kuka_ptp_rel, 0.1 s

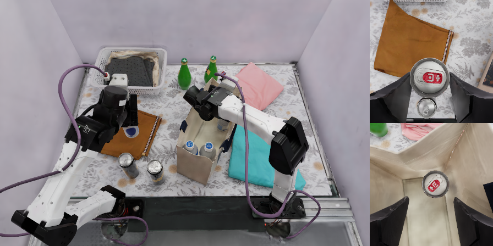R joints 47 107 94 -64 54 72, 351 -107 187, 68 -47 -56, -55 -84 3, 61. L joints -27 57 74 -57 -22 -15, 251 242 302, 81 2 -59, 0 -100 -3, 53. Camera -193 39 971, 52 0 -86, 0 -100 -1

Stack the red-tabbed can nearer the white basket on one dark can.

R: PTP_REL {A1 -0.01, A2 -0.17, A3 -0.83, A4 0.69, A5 0.00, A6 -0.02}
R: GRIP(61.7)
L: GRIP(11.7)
